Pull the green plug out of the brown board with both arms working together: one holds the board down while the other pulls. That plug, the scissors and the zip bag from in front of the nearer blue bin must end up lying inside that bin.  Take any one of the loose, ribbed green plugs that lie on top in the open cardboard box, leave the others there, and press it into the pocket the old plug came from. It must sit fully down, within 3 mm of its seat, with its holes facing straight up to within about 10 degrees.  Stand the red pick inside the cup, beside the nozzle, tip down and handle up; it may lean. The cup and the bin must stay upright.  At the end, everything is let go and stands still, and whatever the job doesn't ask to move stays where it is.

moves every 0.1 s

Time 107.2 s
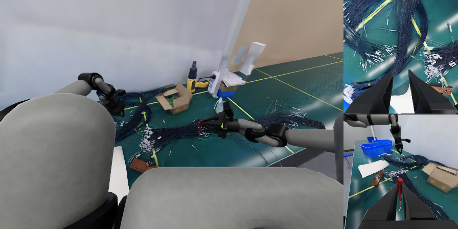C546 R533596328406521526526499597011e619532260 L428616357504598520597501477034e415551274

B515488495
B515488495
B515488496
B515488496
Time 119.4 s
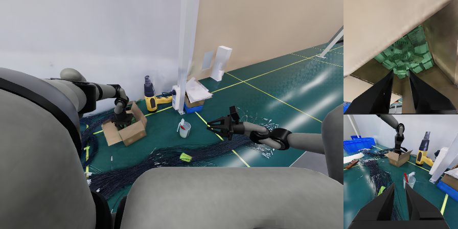C545 R539600331406521527527500596025e616533261 L430635350504598483600497505034e442535302

L501508498
L500507498
L501506498
L501505498
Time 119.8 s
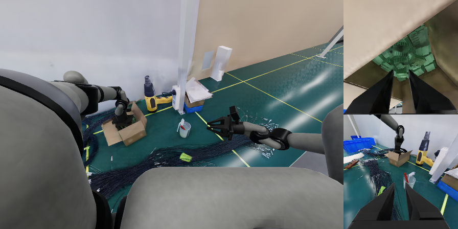C545 R539600331406521527527500596025e616533261 L430637350504598483600497505034e442536302

L501503499500500500465
L500502499500500500465
L500501499500500500476
L500501499500500500476
L500501500500500500476
L499498500
L499494500
L499486502
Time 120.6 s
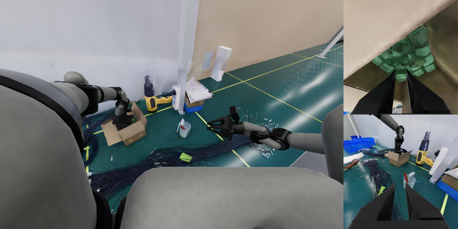C545 R539600331406521527527500596025e616533261 L430637350504598483600497505024e442536302

L500481502
L498471507503501500490
L495466509505503500490
L492462511510505500490
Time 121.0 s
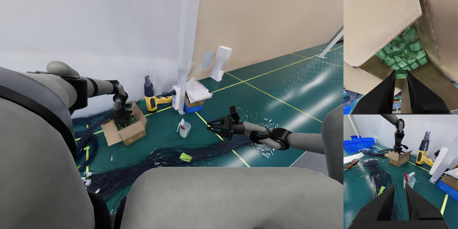C545 R539600331406521527527500596025e616533261 L430627353505599488600496501024e438529299

L492460514514506499490
L492465508516507498490
L492470504517508499490
L493475499516508499490
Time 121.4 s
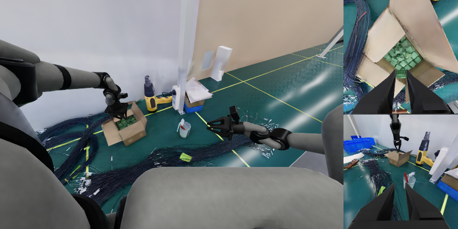C545 R539600331406521527527500596025e616533261 L429615357507599510599494488024e429516288

L493477499516507499490
L493479498516507498490
L494478499517508498490
L494478499517508499490
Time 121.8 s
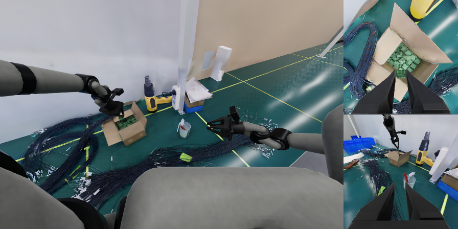C545 R539600331406521527527500596025e616533261 L428608357512594533597496475024e422509275

L495478498517508499490
L495479499515507499490
L495482498513506499490
L497489498507504499490
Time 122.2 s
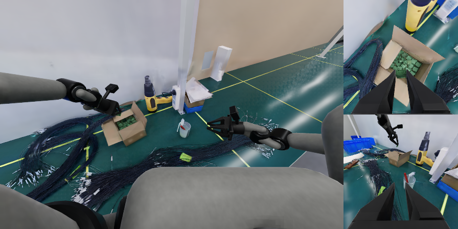C545 R539600331406521527527500596025e616533261 L426601357518585550594500466024e419506265

L499496498
hold
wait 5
B496502502
B492504504
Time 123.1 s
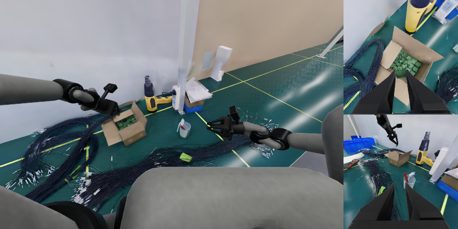C545 R539600331406521527527500596025e616533261 L426600357518585550594500465024e418506264

B487506505
B484508506
B483508506
B482508506
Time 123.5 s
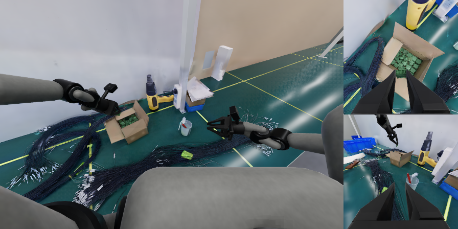C546 R544607333406521526526500596025e622540263 L431607357518585550594500466024e424513265

B482508506
B482508506
B482508506
B482508507
